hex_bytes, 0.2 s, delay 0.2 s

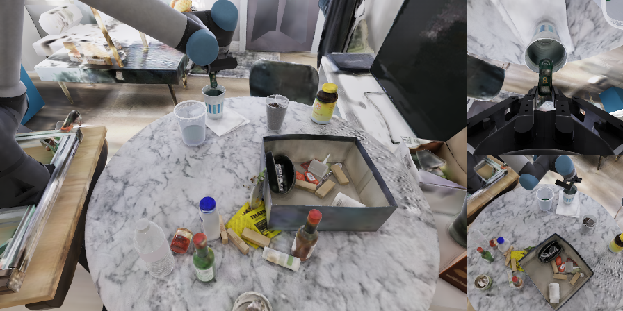R -80 412 911, -20 80 57, -95 -1 -32, 24. Camera 623, 0 69 72, 100 0 0

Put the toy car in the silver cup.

9CF803A4E800800800D4C
